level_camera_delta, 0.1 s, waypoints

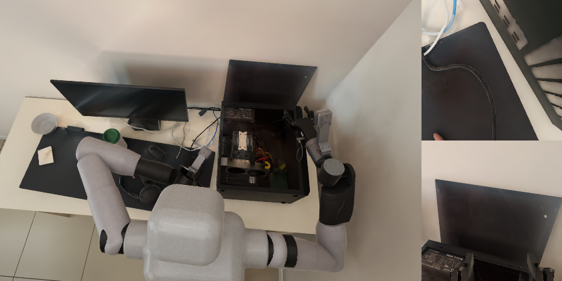R 319 790 442, -20 26 95, 98 0 20, 70. L -65 1112 251, 9 98 15, 86 0 -52, 13. Camera 1189, 1 92 38, 100 -1 0

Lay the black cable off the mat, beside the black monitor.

L455448549513523498487
